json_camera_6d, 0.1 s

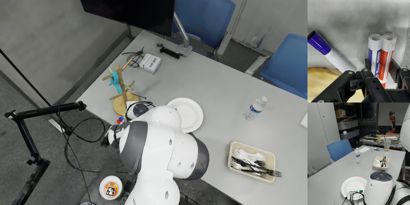R -148 129 1140, -28 28 92, -61 69 -39, 35. Camera 1068, 0 -50 -87
{"arm": {"position": [-0.148, 0.129, 1.140], "rotation": [0.743, 0.669, 0.021, -0.610, 0.689, -0.392], "gripper": 0.035}}

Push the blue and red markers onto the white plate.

{"arm": {"position": [-0.138, 0.123, 1.116], "rotation": [0.727, 0.686, 0.003, -0.634, 0.673, -0.380], "gripper": 0.000}}
